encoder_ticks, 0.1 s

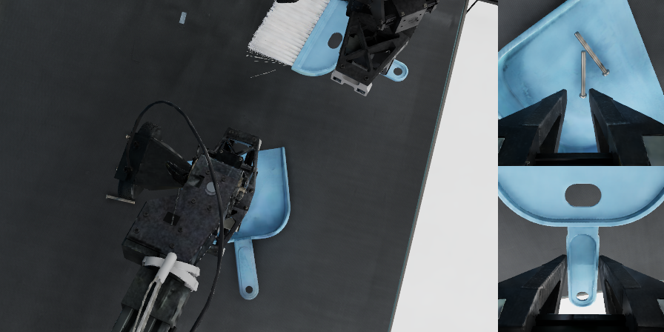R joints 40 -7 40 6 53 139, -194 -253 93, -9 2 -100, -24 -97 0, 24. L joints -7 37 -12 0 65 -94, -63 -28 27, 0 0 -100, -5 -100 0, 17. Camera -109 8 693, 5 -13 -99, -96 -27 -1
2499,1964,2507,2112,2647,3635,24,1968,2464,1915,2046,2787,980,17

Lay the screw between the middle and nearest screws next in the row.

2499,1964,2507,2112,2647,3635,0,1970,2467,1918,2046,2777,978,16
